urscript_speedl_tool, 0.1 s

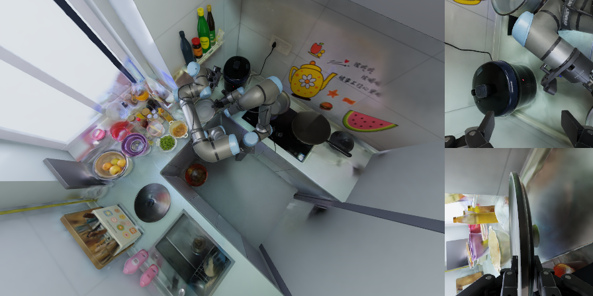R -106 1072 685, -85 50 -16, 49 87 10, 22. L -40 810 756, 46 77 45, -40 63 -67, 88. Camera 1220, -2 97 25, 100 2 0

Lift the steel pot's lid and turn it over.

speedl(in_tool([0.015, -0.048, -0.303, -0.70, 0.03, 0.03]), a=5) # right
rq_move(255) # right
speedl(in_tool([0.000, 0.000, 0.000, 0.00, 0.00, 0.00]), a=5) # left
rq_move(0) # left
